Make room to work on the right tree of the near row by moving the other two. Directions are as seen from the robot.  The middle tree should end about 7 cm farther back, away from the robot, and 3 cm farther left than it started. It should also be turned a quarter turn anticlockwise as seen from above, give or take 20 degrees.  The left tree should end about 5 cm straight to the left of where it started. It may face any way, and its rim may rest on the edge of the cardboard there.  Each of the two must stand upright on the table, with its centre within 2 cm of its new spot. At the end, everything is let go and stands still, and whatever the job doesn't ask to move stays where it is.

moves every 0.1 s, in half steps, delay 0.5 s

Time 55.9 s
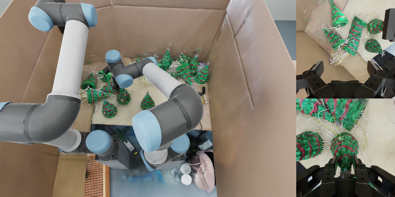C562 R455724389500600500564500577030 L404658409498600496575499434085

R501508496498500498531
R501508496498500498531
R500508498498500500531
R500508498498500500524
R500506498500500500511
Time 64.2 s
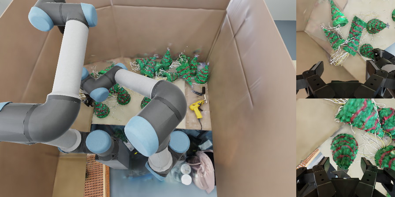C562 R418727364500600500564500577061 L404658409498600496575499434085

R500428500500500500510
R498418502
R498420502
R498432502
R500444500
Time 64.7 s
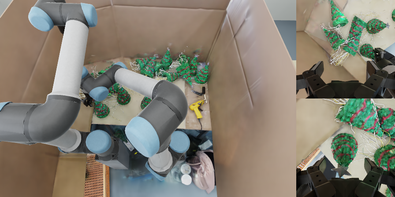C562 R418723364500600500564500577085 L404658409498600496575499434085

R500462500
R500472500
R498484500
R498490502
R500492500
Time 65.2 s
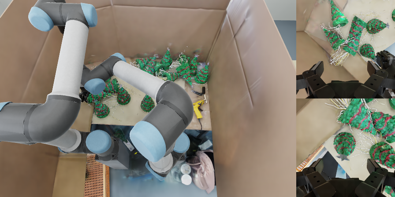C562 R418709364500600499564500577085 L404658409498600496575499434085

R500494502
R500494500
R500496502
hold
hold
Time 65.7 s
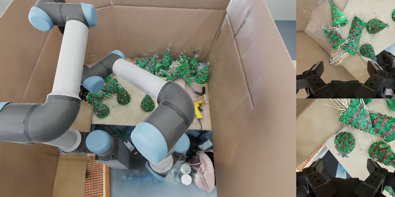C562 R418705364500600499564500577085 L404658409498600496575499434085

hold
hold
hold
hold
hold
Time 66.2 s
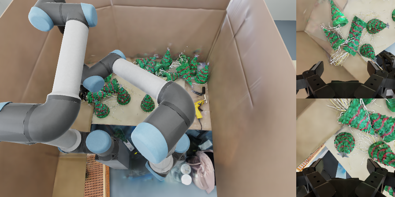C562 R418705364500600500564500577085 L404658409498600496575499434085

hold
hold
hold
hold
hold
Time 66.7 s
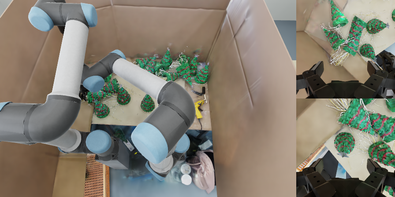C562 R418705364500600500564500577085 L404658409498600496575499434085

hold
hold
hold
hold
hold
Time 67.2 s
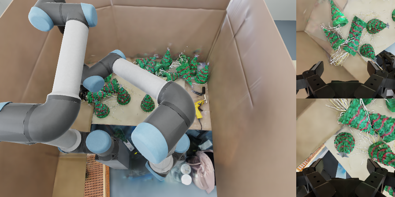C562 R418705364500600500564500577085 L404658409498600496575499434085

done
